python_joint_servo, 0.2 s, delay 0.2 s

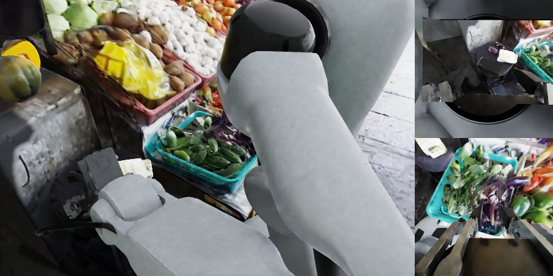R joints -11 8 -88 131 69 -2 38, 265 -221 5, 52 22 -82, 37 -93 -1, 37. L joints 139 -49 -71 -136 -44 16 8, 294 340 138, 76 -21 -61, -27 -96 -2, 98. Camera -181 541 687, 48 -58 -66, -77 -63 0
right.servo_j([-0.187, 0.147, -1.541, 2.290, 1.208, -0.027, 0.660])
right.gripper.move(0.037)
left.servo_j([2.425, -0.861, -1.240, -2.374, -0.769, 0.275, 0.147])
left.gripper.move(0.098)

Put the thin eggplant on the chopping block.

right.servo_j([-0.205, 0.107, -1.559, 2.288, 1.178, 0.007, 0.640])
right.gripper.move(0.036)
